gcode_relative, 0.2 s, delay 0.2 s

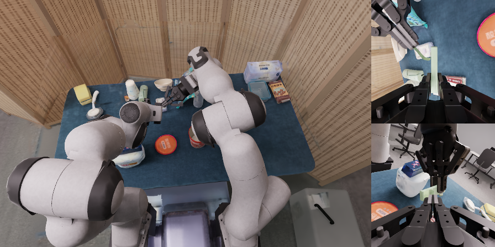R 496 104 221, -49 80 -34, 68 59 42, 1. L 458 176 210, 55 -3 -84, -83 6 -55, 10. Camera -119 -16 1117, 49 1 -87, 1 -100 -1

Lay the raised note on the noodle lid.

T1 G91 G1 X4.3 Y-11.4 Z5.1 A0.0 B0.0 C0.0 S0.0
T2 G91 G1 X0.0 Y0.0 Z0.0 A0.0 B0.0 C0.0 S0.0
